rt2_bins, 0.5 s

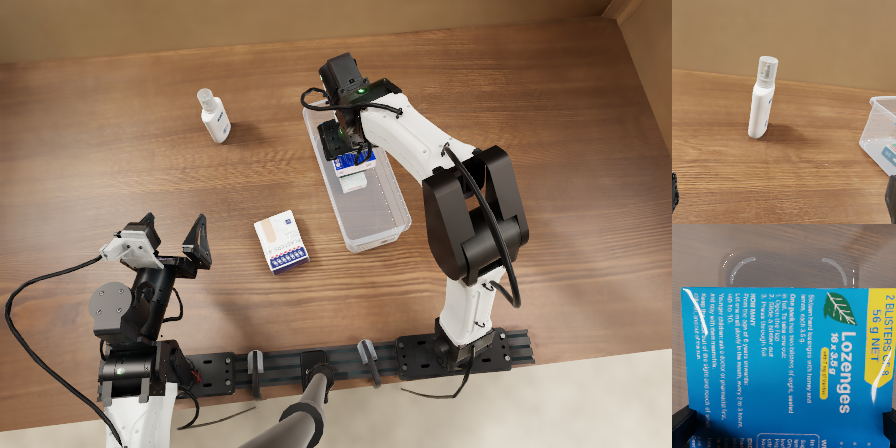R 408 -95 101, 34 7 -94, 22 -98 0, 72. L 241 214 175, 97 -21 -11, -19 -96 19, 95. Camera -39 -44 858, 35 -2 -94, -8 -100 -1

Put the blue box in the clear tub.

0 131 130 124 129 124 128 76 128 128 128 128 128 128 0
